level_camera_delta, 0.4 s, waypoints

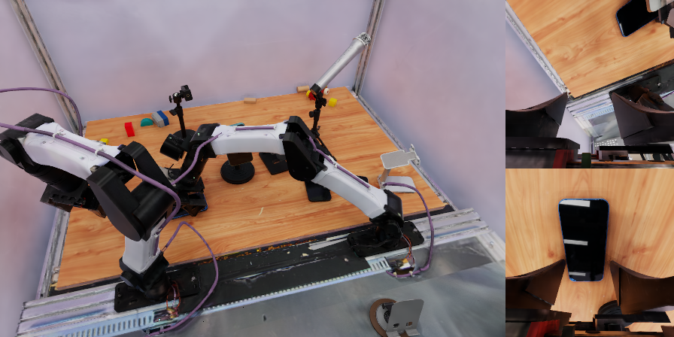R -193 760 626, -43 90 -11, -34 -4 94, 84. L -392 608 481, 8 93 37, 98 0 -20, 85. Camera 779, 0 70 71, 100 0 0

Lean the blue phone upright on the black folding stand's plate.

R503503497499499499446 L500500501500500500500
